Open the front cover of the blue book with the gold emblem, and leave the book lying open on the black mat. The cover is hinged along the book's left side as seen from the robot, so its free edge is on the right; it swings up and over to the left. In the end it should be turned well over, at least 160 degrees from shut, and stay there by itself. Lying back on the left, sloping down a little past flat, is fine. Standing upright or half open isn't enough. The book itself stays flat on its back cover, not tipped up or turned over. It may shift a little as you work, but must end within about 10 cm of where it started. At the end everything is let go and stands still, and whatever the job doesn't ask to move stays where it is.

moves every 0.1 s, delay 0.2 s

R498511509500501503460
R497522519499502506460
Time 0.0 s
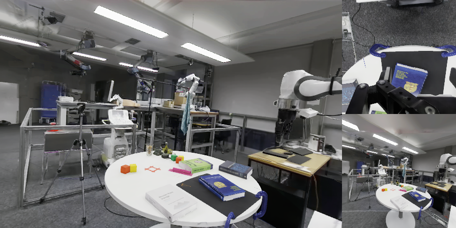C503 R642537460505599512421511439087e714479359

R495532527498503509461
R495537532498504510472
R494539533497504511482
R495529525498502509492
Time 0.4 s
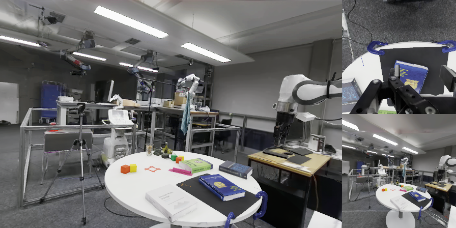C503 R641542465499599512419507441059e714478361

R495528525498502509500
R494529526498502510500
R494532530498503511500
R496527524498502509500
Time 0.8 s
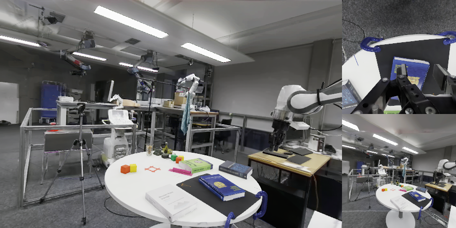C503 R640552474491599511417498444045e712474367

R496529526498502509500
R494530528498503510500
R493533531498503511500
R494527525498502509500
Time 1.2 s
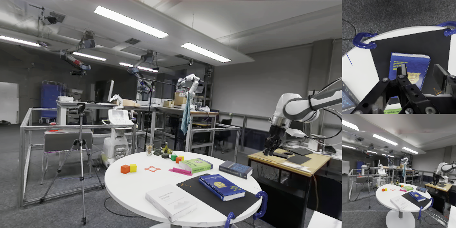C503 R639561481482598510416490447045e709471374

R493529525498502509500
R491530527499502510500
R490533531499502511500
R492528525499501508500
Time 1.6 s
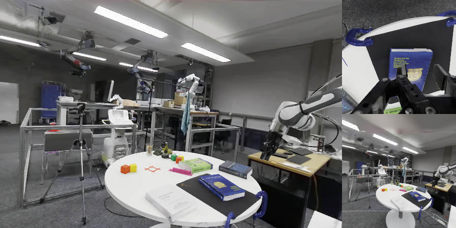C503 R638569488475596509415482450045e705467382

R492529527499501508500
R491529531499502509500
R490531536499502510500
R493525532499502507500
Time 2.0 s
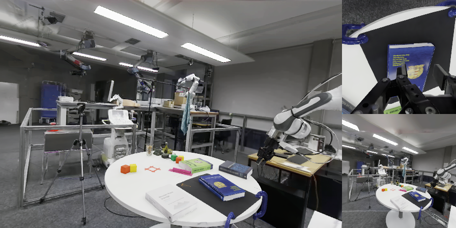C503 R636579495464593508416472453045e701465394

R494527535500502506500
R492529537500502507500
R492533540500502508500
R495528535501502505500
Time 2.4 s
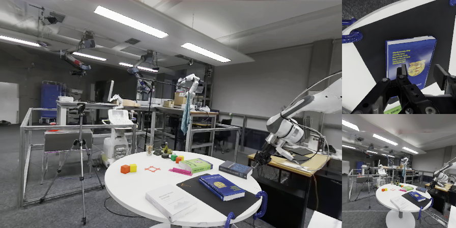C503 R635588502455589507418462457045e693464406

R494529536500501505500
R491530537500501507500
R491531539500501509500
R494528535500501507500
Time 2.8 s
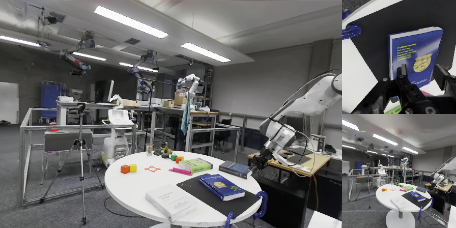C503 R634596510449585509420456460045e679466417

R496527533500501506500
R495523530500501506500
R494519527500500506500
R494516524500500506500
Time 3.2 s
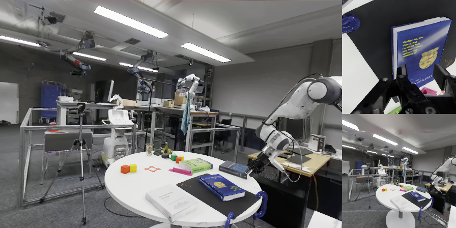C503 R632605518443582510422450463045e665471426

R495513521501500506500
R495510518501500505500
R495508516501500505500
R495506515501500505500
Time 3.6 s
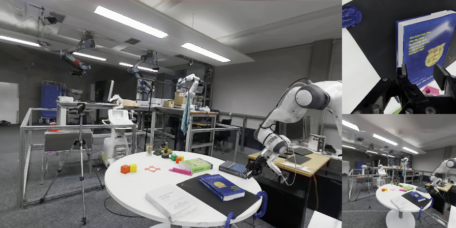C503 R632610522440580509423447464045e659476433

R495505514501500505500
R495505514501500505500
R495504512501500505500
R496502510501500504500
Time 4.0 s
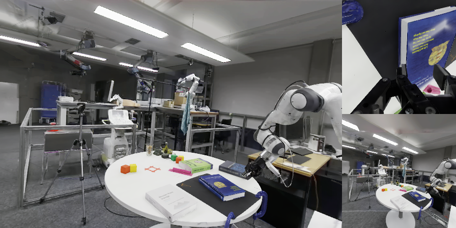C503 R631613525439578509424445464045e656478436

R496500508501500503500
R496498507501500503500
R495497507501500503500
R496497506501500503500
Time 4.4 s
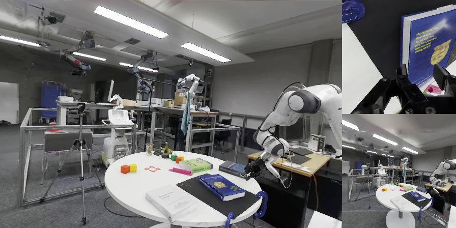C503 R631614526438578509425444465045e655480438

R497498505
R499499503
hold
hold
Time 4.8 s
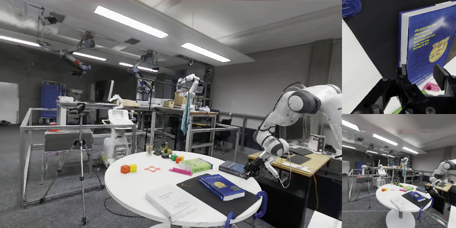C503 R630613527437577510426443465045e656480438

hold
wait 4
R492507510
R483514520
R481517522500501500500
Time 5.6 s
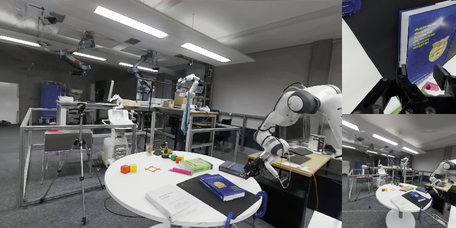C503 R630613528436576510426443464045e655481439

R479523527
R478526530
R481523528
R481527518
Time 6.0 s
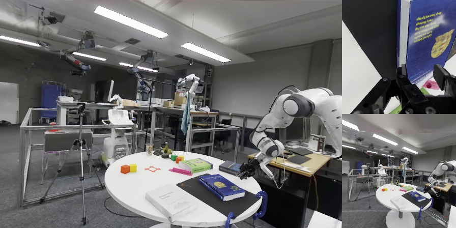C503 R624617533435575511427443463045e652485443

R482531507
R482528499
R484524496
R487514497
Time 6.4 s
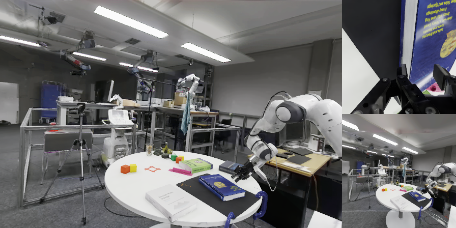C503 R618625537435575510427442464045e647492448

R489506499
R493500501502502498500
R496498502502502497500
R498495501502502497500
